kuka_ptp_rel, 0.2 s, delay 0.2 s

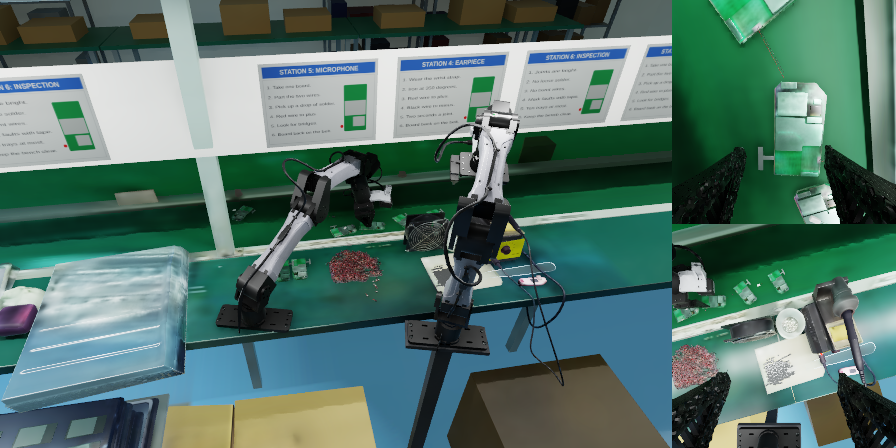R joints -14 77 99 -84 -6 -11, 277 -301 303, 47 0 -88, -2 -100 -1, 94. L joints -28 157 149 -73 11 57, 472 -29 4, 3 -24 -97, -100 -7 -2, 68. Camera -668 -41 902, 77 9 -63, 11 -99 0

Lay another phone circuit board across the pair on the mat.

L: PTP_REL {A1 0.13, A2 -0.93, A3 -1.75, A4 1.13, A5 0.07, A6 0.04}
L: GRIP(68.6)
